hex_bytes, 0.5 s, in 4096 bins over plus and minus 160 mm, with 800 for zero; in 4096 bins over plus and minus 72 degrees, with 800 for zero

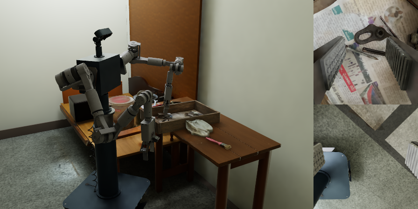R -40 749 1290, 1 100 -1, -34 0 -94, 81. L 61 755 1903, -12 99 -6, -5 6 100, 44. Camera 846, 0 34 94, 100 0 0

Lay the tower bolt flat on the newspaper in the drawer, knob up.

800800800800800800000905C918887508205E870B
